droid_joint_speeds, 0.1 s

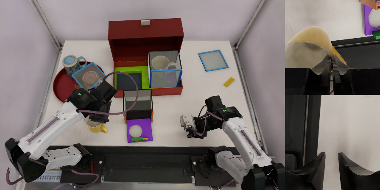R joints 12 54 36 -64 -43 -82, 120 -187 96, -4 70 -72, 100 9 3, 25. L joints -42 65 65 -74 -12 -30, 149 196 178, 30 0 -96, -15 -99 -4, 5. Camera -174 9 981, 49 2 -87, 1 -100 -1

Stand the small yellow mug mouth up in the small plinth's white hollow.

[0.00, 0.00, 0.00, 0.00, 0.00, 0.00, 0.70, -0.74, 0.92, 0.73, -0.39, -0.17, -1.83, 1.00]
